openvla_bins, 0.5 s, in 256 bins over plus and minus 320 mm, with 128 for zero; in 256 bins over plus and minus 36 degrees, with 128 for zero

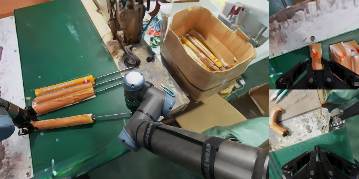R -2 121 766, 0 50 87, 12 86 -49, 9. L -491 181 735, 9 49 86, -13 -85 50, 35. Camera 1080, 0 -50 -86

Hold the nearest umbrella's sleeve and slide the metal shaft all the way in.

90 133 125 128 128 128 0 128 128 128 128 128 128 0
